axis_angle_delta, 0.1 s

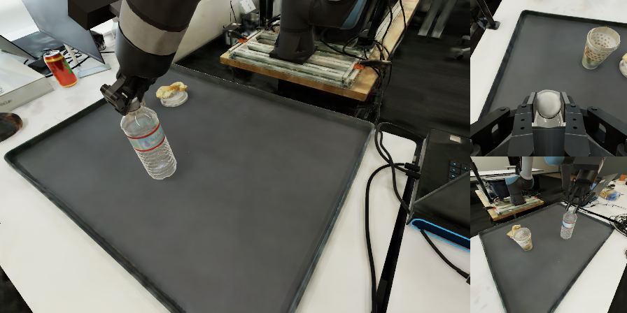R 691 -6 224, 12 -60 -79, -98 -20 0, 29. Camera 874 370 454, -53 -43 -73, -57 82 -7

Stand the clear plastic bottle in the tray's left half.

position: -5.3 10.2 -0.6; rotation: -0.31 0.08 0.95 3.5; gripper: 0.0
